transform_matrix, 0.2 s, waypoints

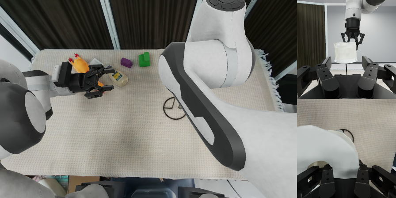R 434 -105 323, 3 2 -100, -99 -10 -3, 31. L 443 178 310, 10 -98 17, -100 -10 1, 62. Camera 123 5 866, 40 4 -91, 7 -100 -2
right matrix: 0.105 -0.994 0.032 0.434 -0.994 -0.104 0.019 -0.105 -0.016 -0.034 -0.999 0.323; gripper: 0.031
left matrix: -0.012 -0.995 0.098 0.443 0.171 -0.099 -0.980 0.178 0.985 0.005 0.172 0.310; gripper: 0.062

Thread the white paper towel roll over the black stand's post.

right matrix: 0.109 -0.994 0.030 0.435 -0.994 -0.108 0.025 -0.103 -0.022 -0.033 -0.999 0.288; gripper: 0.000
left matrix: -0.012 -0.995 0.098 0.443 0.175 -0.099 -0.980 0.178 0.985 0.005 0.175 0.310
